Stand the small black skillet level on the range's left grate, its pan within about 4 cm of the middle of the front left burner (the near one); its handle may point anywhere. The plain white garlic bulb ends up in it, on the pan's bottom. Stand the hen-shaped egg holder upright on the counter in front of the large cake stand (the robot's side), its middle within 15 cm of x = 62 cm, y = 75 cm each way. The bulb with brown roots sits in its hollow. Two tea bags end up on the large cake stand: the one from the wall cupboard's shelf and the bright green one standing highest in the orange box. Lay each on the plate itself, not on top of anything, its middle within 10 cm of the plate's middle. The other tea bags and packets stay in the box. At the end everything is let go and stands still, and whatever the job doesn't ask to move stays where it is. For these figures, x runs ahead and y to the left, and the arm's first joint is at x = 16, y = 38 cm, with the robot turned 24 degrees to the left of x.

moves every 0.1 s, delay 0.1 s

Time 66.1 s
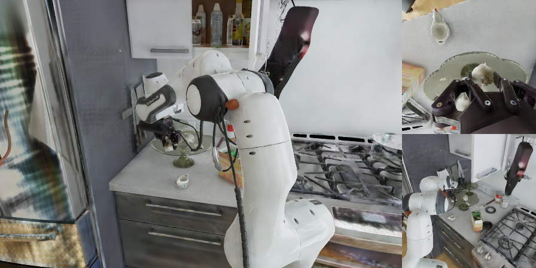C522 R467625520511597523411499546048e519535403

R504458486
R503463491
R502475496
R501486499
R500491502
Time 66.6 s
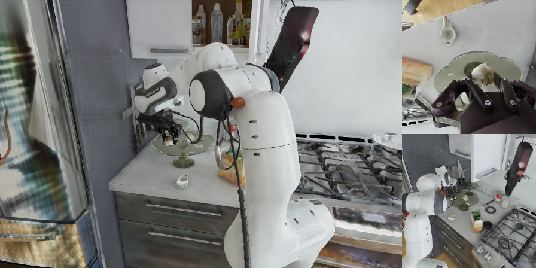C522 R468616516512597523411500546048e521532399

R499493502
R499493503
R499493503
R499494503
R498497503
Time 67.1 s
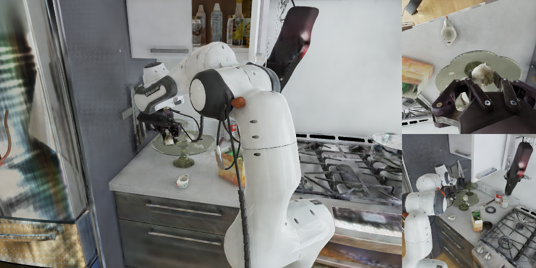C522 R468615516512597523412500547048e521532399

R498499502
R499501501
R499502501
R499502501
R499502501
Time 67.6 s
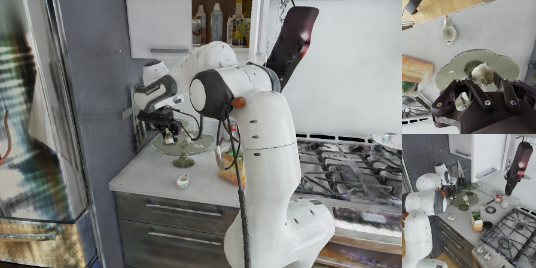C522 R468614516512597523411500546048e521532399

R499502501
R499502501
R499502501
R499501501
hold
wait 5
